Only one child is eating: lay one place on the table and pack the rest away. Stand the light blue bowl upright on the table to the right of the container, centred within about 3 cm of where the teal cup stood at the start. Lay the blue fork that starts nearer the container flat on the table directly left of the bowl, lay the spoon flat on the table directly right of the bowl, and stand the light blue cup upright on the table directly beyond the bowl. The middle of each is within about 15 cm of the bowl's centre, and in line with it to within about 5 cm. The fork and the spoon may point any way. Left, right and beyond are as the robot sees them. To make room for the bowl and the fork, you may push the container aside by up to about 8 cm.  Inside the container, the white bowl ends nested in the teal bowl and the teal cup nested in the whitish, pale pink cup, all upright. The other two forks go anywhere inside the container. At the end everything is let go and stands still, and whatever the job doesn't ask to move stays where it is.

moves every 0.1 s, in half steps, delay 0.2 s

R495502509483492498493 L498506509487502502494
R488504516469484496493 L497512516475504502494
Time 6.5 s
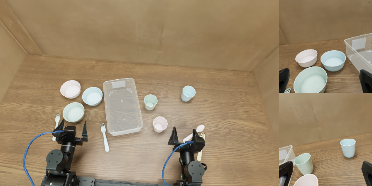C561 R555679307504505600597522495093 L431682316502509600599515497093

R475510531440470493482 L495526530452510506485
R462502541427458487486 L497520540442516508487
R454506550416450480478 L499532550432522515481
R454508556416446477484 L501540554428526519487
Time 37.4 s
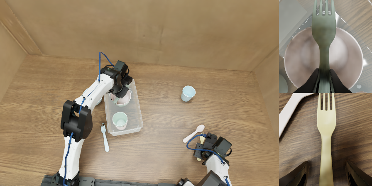C561 R588728294512593535595501468050 L479710365509598515583501444014

R494514495496502502483 L494498495496500499511
R492510493495502503488 L495476496498500499500
R491510492495502503465 L495444496500498497500
R488512492493502505471 L496416502504494495500
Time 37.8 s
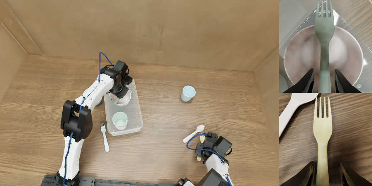C561 R590728295514592537594498467030 L478709364509599513583500444027

R488510492495502506487 L488418471509482489500
R488510492495502506487 L482430439513470485500
R496482489497502503487 L468458385513458482500
R508452485499502502490 L463484351514450481500
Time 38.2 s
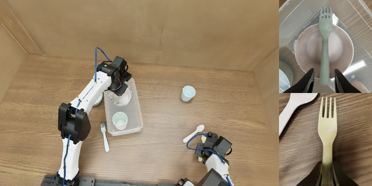C561 R590728295515592537594498467014 L477696361512597521586500449027

R516404479501496498490 L460510330512448484505
R533362486508490491490 L459520328513446485505
R520334523516476485490 L453526337515444489505
R493330544516464485490 L450530342516442490500
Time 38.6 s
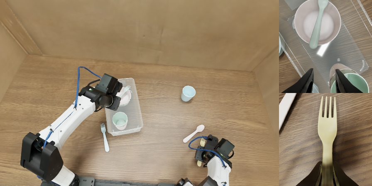C561 R587723288508595530594503466014 L473690339518592536594495466030

R436370574512456489490 L446534349519438493500
R395404596512454492490 L441536355524434494500
R367442601508460497490 L437548368528428498500
R366458598504472498490 L432556383533422499500
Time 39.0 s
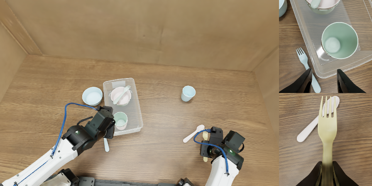C561 R581701295505593535599500486014 L469690310517585550598489485034

R368468600503480497490 L439584439537420500505
R368470605503484497490 L450604488544422496505
R368470605505486497490 L457604519537440497500
R367472610508484497490 L459588528527460500500
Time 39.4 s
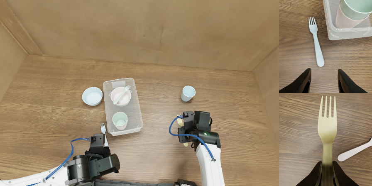C561 R555698310493594535599502516014 L464700289502579562599490509037

R364474610508482497490 L471542528518478500500
R362476610507480498490 L474516517510488506500
R359476610507478498490 L477506512508494509500
R356476610510476498490 L478508507506496511500
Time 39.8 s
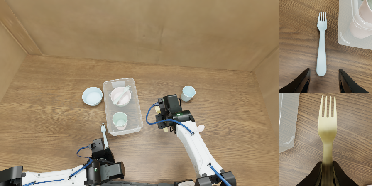C561 R530698326487594532595502532014 L463712292494572569595482526038

R354476609510474498490 L478508507506496511500
R354480604507472498490 L479510506504496511500
R355482602507472498490 L479510506504496511500
R354484601508468499490 L479510506504496511500
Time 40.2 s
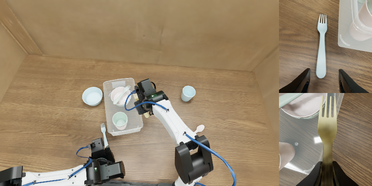C561 R502697345481594529587502549014 L463712292494571570594481527038

R379490578508470499490 L480510504504498511500
R406498559506474500490 L482508503502498510500
R447494531504484501490 L489506501
R470488519506490502490 L494502500
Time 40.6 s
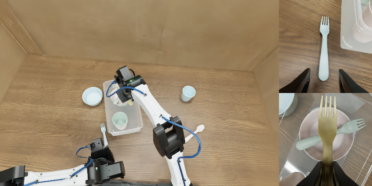C561 R484699358479594527580501560014 L461712293491570571595484528038

R486482507506494502490 L496502499
R486482507506496502490
R488484505
R488484505
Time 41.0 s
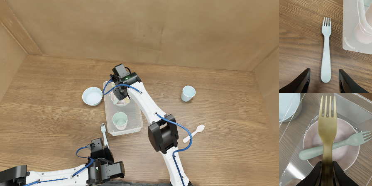C561 R480700360478594526577500564014 L460713293490569572595485528038

R489488504
R493496499
R497502497
hold
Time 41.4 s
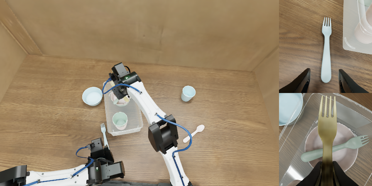C561 R478697361476593528576500565014 L460713293490569572595485528038

hold
hold
hold
hold
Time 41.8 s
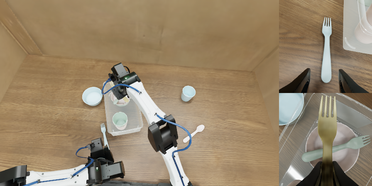C561 R478698361477593528576500565014 L460713293489569572595485528038

hold
R503528497497500497490 L489492506496516502500
R505556494494500498490 L477484512492534506500
R507572492493500496490 L454480537485566511500
R510580485491500495490 L443486559480596523500
R508566488493500496490 L436486579481628537500
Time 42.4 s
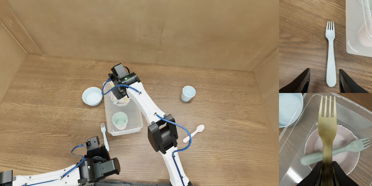C561 R478702361476593528576500565014 L454710297495570571595481525038

R509558487493500496490 L432482600483654544500
R507534492497500497490 L433474625487678542505
R504520495498500499490 L435462653495698536505
R503514497 L448440693508714528500
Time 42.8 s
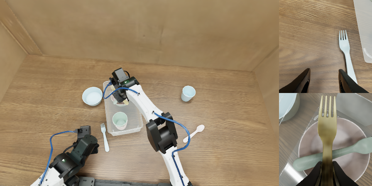C561 R478708361477593527576500565014 L443712303499580560600494508039

R504516495 L449430729520724520500
R504514495498500499515 L451432751531726516500
R504514495498500499515 L453444761536726513500
R503490497500500500512 L457452747544706507500
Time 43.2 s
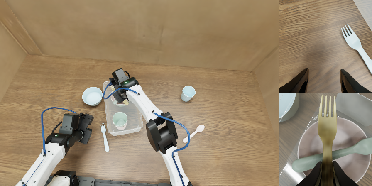C561 R478708361477593528576500565015 L438712315515591538591502459042

R504468498502500501500 L466462725548684502500
R505442497 L480474666547644498500
R503414503 L496478605542602494500
R544418504506508502507 L512474550536562492500
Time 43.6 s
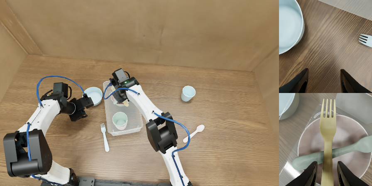C561 R479707360478594525576500565028 L431709343535592518536504407042

R587436501505514504507 L519466527526534491500
R637456495503522503513 L516468527519520490500
R672456507509528505510 L515468526516512490500
R682458510512530505514 L513470527515508489500
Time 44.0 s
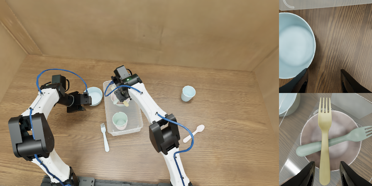C561 R485702359479595525578501563037 L430710346539591516514511402042

R677466503509526505510 L513472525514506491500
R669472498509524505515 L510476519511506491500
R666476496509524505510 L506486511505504494500
R666474496510524504514 L505492507
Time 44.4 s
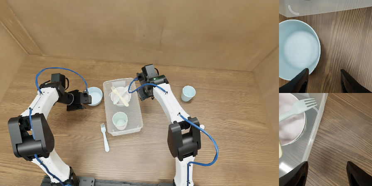C561 R514699362483593531588500548055 L431708349542589518510515402042

R666472496510524504510
R663472502511524502514
R664470507513522503510 L498504499
R659470509514522502514 L498504499
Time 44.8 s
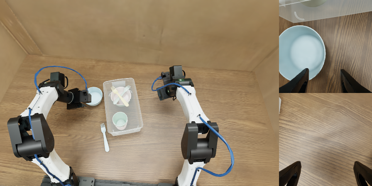C561 R543699363487592536594501533074 L432706350544587520509518402042

R658468510514522502509
R621482507513516501508
R585500506510510501500
R543510500
